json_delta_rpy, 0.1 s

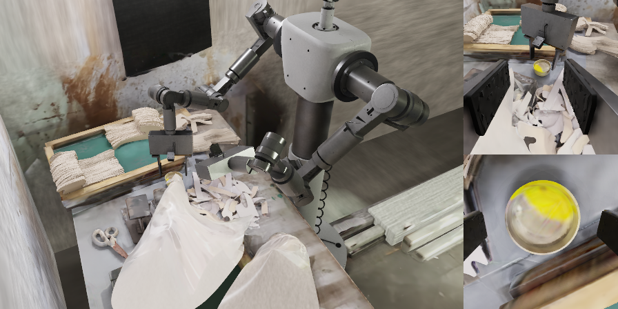R 543 -143 55, 7 13 -99, 91 -42 0, 94. L 507 117 287, 16 -87 -47, -98 -18 0, 44. Camera 904 1137 1126, -35 -72 -60, -90 43 0

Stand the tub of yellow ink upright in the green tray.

{"right": {"position": {"x": 0.7, "y": 0.7, "z": -6.1}}, "left": {"grip": 0.46}}
